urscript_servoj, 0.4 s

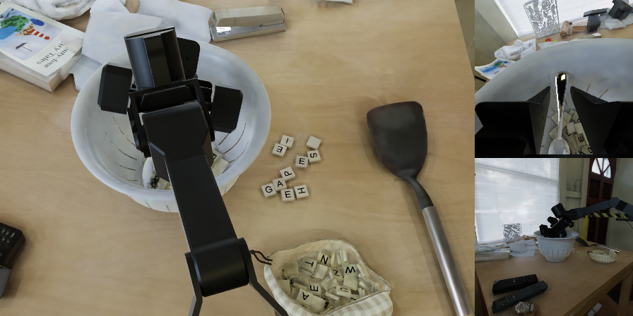R joints -18 143 124 -20 8 22, 627 -228 120, 69 -37 -62, -60 -77 -22, 32. Camera 152 -17 742, 44 -30 -85, -57 -82 0
servoj([-0.3153, 2.4876, 2.1680, -0.3575, 0.1326, 0.3919])
rq_move(160)

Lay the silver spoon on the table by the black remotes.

servoj([-0.3206, 2.5135, 2.1938, -0.3515, 0.1263, 0.3846])
rq_move(161)
